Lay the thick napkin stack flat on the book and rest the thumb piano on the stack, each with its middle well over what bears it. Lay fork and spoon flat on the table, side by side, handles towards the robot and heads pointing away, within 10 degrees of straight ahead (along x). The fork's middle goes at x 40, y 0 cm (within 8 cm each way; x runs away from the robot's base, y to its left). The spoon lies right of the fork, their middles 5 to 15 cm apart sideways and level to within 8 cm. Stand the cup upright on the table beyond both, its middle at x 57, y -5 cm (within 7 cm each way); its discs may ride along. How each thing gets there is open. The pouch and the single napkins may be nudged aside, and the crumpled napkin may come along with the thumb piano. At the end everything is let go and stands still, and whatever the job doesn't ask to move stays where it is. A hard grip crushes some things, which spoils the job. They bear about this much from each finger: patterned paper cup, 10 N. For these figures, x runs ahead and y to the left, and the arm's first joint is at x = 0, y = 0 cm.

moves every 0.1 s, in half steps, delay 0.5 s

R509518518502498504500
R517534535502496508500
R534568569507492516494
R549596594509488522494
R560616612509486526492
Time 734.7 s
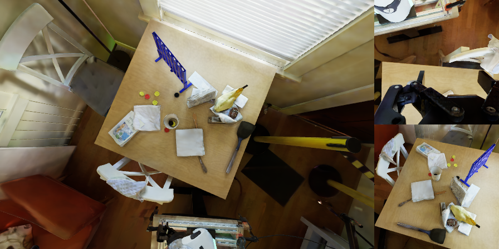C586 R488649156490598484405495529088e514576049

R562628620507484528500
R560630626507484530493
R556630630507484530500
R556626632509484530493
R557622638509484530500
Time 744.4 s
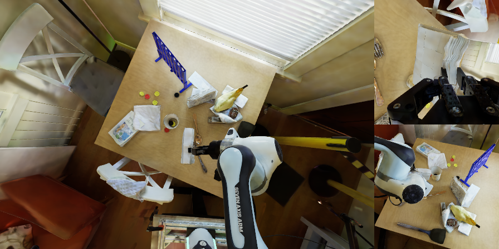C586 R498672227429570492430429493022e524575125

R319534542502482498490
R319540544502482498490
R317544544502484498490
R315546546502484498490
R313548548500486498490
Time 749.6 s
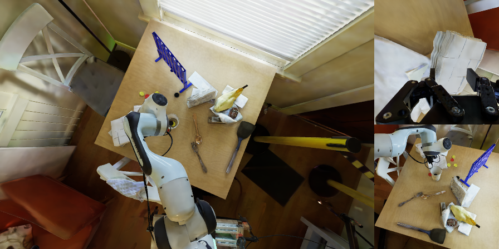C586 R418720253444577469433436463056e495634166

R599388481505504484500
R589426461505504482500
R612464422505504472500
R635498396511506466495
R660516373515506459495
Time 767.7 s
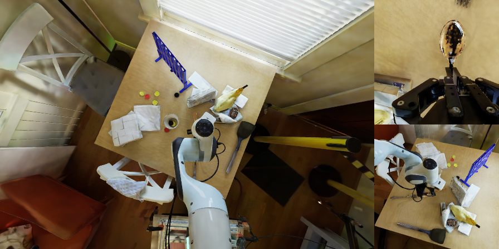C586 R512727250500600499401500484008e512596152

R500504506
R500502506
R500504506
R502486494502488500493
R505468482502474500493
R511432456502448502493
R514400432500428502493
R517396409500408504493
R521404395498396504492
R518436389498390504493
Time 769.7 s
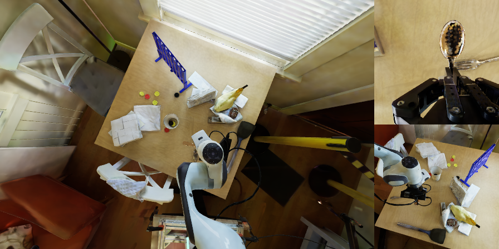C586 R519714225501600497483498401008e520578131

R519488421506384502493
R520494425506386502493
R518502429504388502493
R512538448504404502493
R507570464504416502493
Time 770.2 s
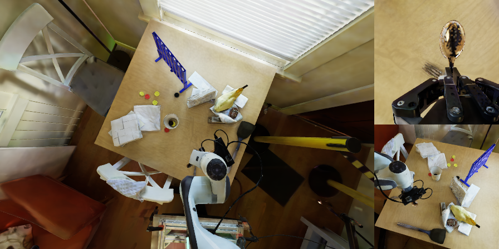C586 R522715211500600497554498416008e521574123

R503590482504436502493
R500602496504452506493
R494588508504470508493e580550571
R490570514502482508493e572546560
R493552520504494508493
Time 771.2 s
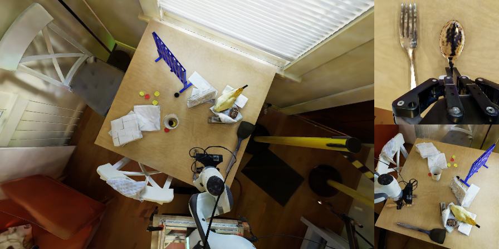C586 R526734194502600498600498496008e533577127

R499498520504504504518
R497498518504504504509
R499498516
R498500510
R498502504
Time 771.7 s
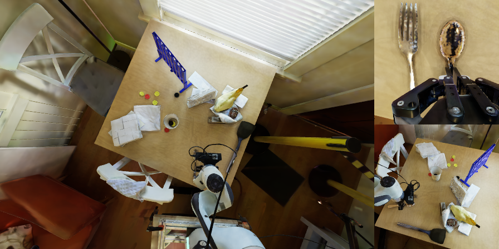C586 R526738195501600498600499497008e537581131

hold
hold
hold
hold
hold
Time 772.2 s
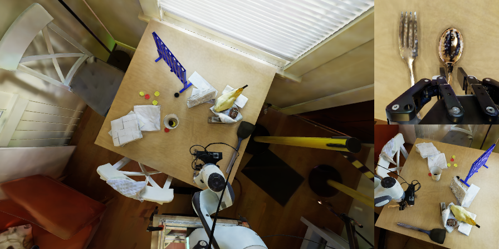C586 R526738197500600500600500495026e538581131

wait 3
R500470500
R500440500
R506396504500510498500
R518360501498520496500e430428388
R532366511496548494506e431438402
R545386517494572492506
R549412528494592494508
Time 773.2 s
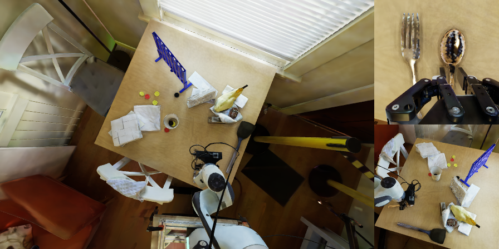C586 R525738198499600501600501495026e539581130

R539424541494604498500
R534434553496610502508
R534440559496612504505
R536456567498614508509
R532470573498614512506
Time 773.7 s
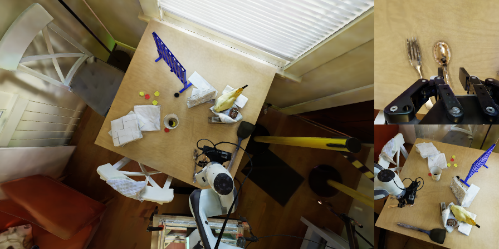C586 R528718204499600502595501468033e533573119

R527484577499612516510
R525494579499612520506
R525498583499612520509
R527498585501612520505
R527496587501612520511
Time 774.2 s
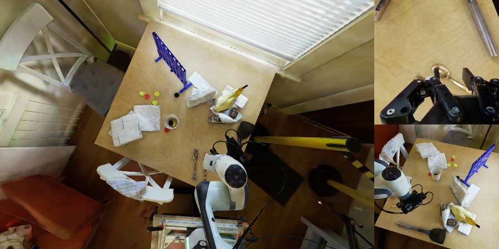C586 R538706215502600503552501414046e532573118

R525496585499612518506
R527494585499612518511
R527494587499612518506
R529498589501612518509
R531502593503610518505
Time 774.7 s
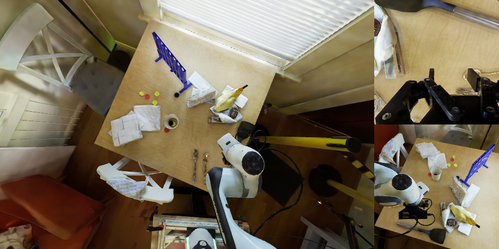C586 R547704229498600507482507402059e538577124

R539524605509606518505
R546542617515602518500
R550562626521594515500
R552576628524586513500
R542570611520566509500
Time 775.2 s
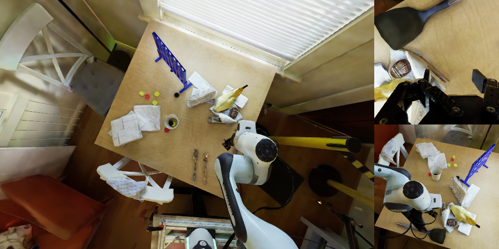C586 R554702243497599512425506434073e541582131

R533560591516552507500
R516536562510532504500
R505516538504516504500
R499504522502508502500
R498500512
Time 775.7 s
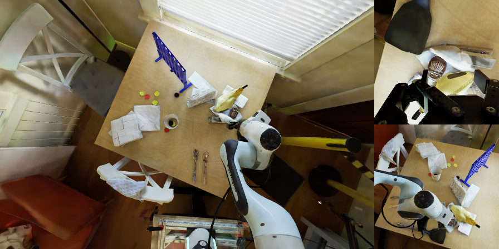C586 R566708264502597525400503498078e544593143

R496502506
R494506504
R492506502
R494506502
R498504502
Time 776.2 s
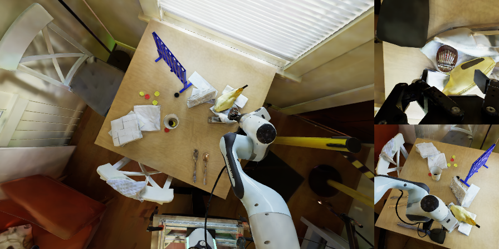C586 R569714272505595531401500515078e544601150

hold
hold
hold
hold
hold
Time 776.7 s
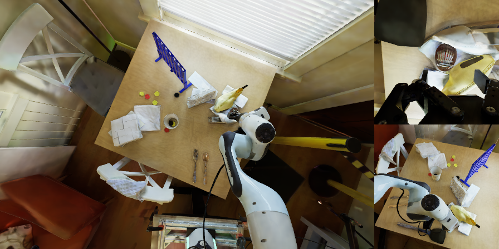C586 R569714273505595531401500516078e543601151

hold
hold
hold
hold
R500522502
R500546504500498500500
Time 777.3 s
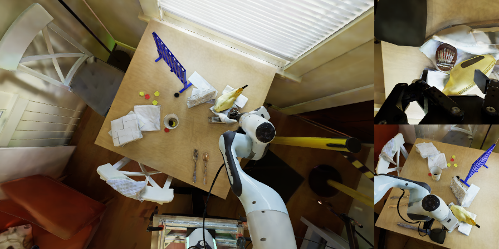C586 R569714274505595531401500517078e543601151

R500572508500498500493
R503586516502496500493
R505582522504498500494
R505570528
R507556530
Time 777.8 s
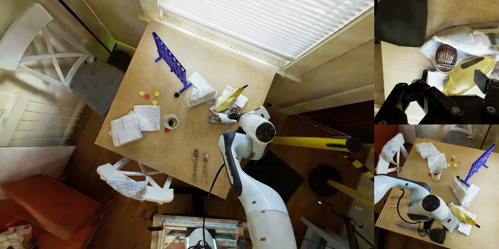C586 R569715273505595530401500516078e543602152

R507544530504500496500
R505538530504500496500
R505538528506500496500
R505526524506500496500
R505516518
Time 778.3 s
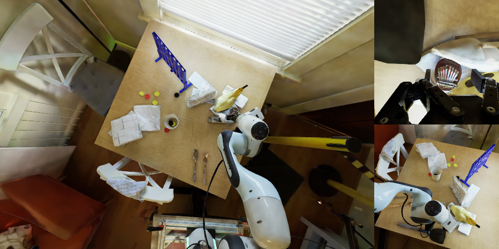C586 R569730273503596528401499514070e545610156

R506506514504500496460
R504500512504500496460
R504498510504500496460
R502500508504500498460
R502502506502500498460
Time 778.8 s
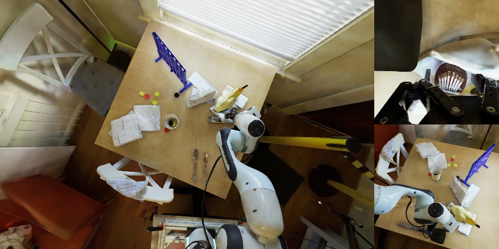C586 R569736276503596529401499514070e545616159

R502502504502500498460
R502502502502500498460
hold
hold
hold
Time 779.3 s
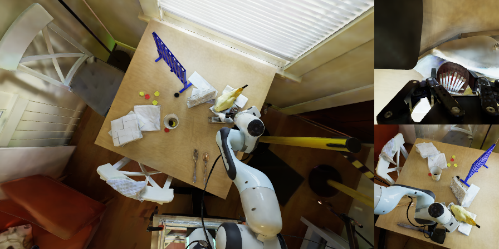C586 R569737277504595530401499514053e545618159

hold
R500476496
R502450494
R498412486
R493378478
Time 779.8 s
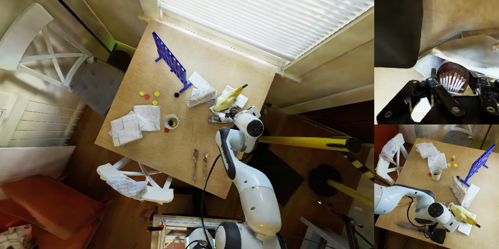C586 R569737278504595531401500514053e545617159

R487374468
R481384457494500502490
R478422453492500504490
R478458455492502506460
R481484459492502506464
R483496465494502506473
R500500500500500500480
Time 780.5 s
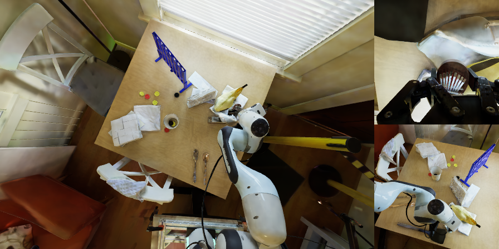C586 R571725281506594534401501514053e544612157

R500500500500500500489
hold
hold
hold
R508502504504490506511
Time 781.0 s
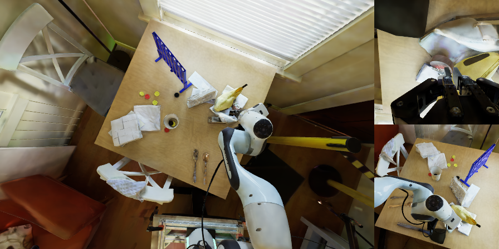C586 R570717278506594532401502513006e542606154

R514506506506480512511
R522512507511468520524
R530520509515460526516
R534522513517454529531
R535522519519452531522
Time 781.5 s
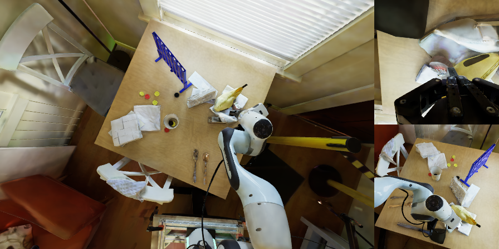C586 R570717278506594532401502513002e543606154

R531522523519452533529
R527518527519452533521
R517528531519458529520
R507538536517466527512
R493546536515478520505
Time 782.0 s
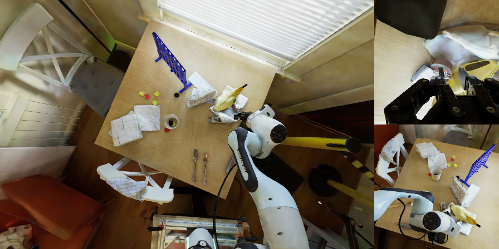C586 R574720277490593536401492492035e555610151

R485550537510488514500
R479546535508494510500
R479540533506496508500
R483526537506498506500
R487514540506498504500
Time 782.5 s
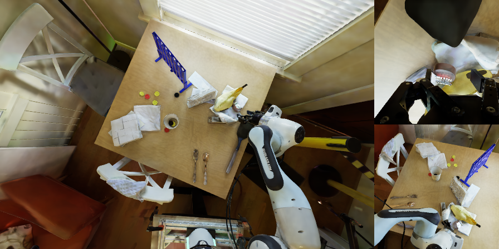C586 R579725277467587537408480467068e567623148

R491506542506498504500
R491500542
R493498540
R493498540
R499498530
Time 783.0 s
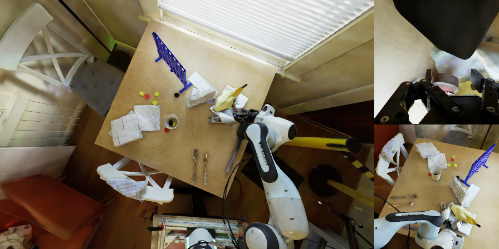C586 R575735281461584537411476462068e567634152

R503500522
R506502512
R508500508
R508500506
R508498504
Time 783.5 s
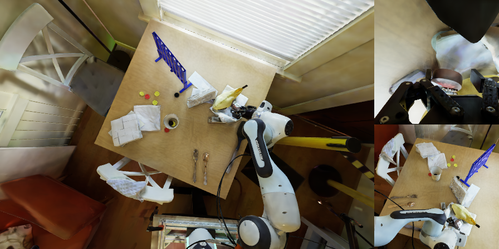C586 R572736287461584538411476461068e564639155

R506500504
R502500504
hold
hold
hold
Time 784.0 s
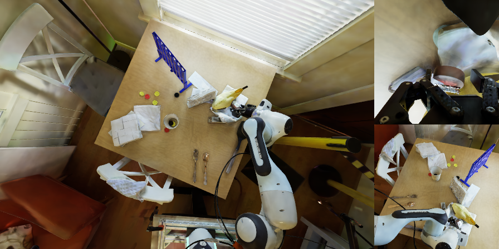C586 R572736288460583539411476461068e563642156

hold
hold
hold
R498500504
R494502510
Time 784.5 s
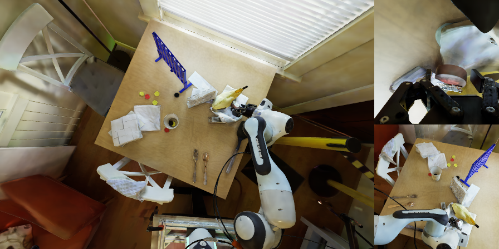C586 R572736289460583539411476461068e562643157

R494502510
R494502508
R498502506500502500460
R500502504498502500460
R502500502498502500460
R500502502498502500460
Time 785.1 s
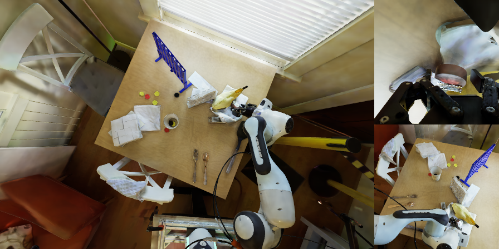C586 R572736289460583539412476460068e562643157

R500502502500502500460
R500502500500502500460
hold
hold
hold
